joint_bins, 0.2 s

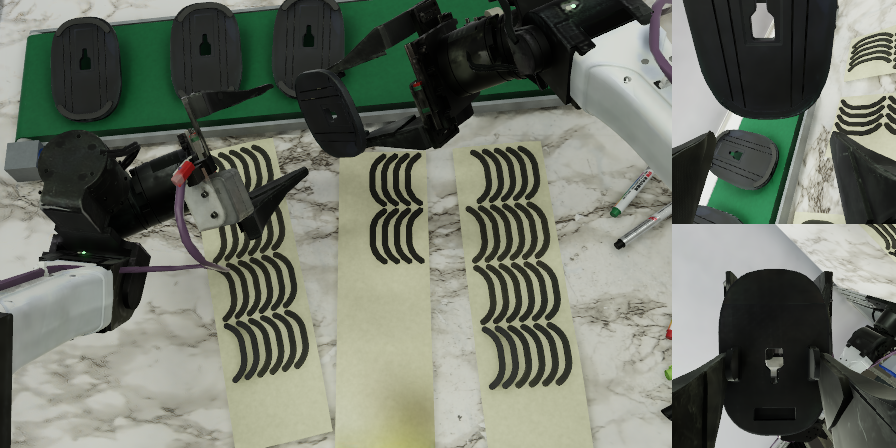R joints 28 122 109 -41 -47 89, 389 57 209, 3 84 -55, -72 -36 -60, 64. L joints -5 94 34 60 58 36, 383 137 163, 44 -90 -2, -72 -35 -60, 86. Camera 4 0 852, 38 10 -92, 4 -99 -9

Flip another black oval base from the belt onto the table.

128 129 129 127 128 128 148 128 128 128 128 128 128 255
